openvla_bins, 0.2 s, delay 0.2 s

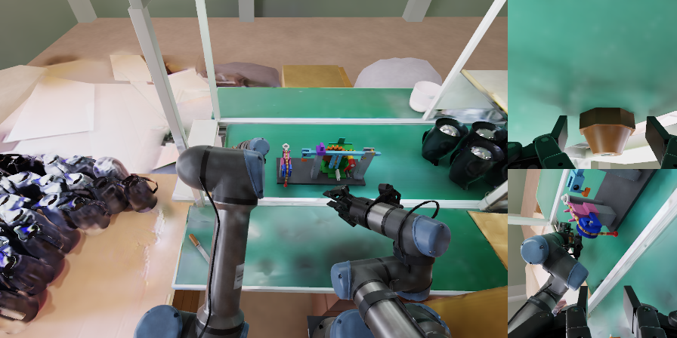R 237 93 788, -43 -16 89, 41 84 35, 34. L -89 -89 1269, -37 0 93, -85 41 -34, 71. Camera 914, -1 -65 -76

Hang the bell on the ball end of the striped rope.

128 128 128 128 128 128 98 129 129 128 128 128 128 30
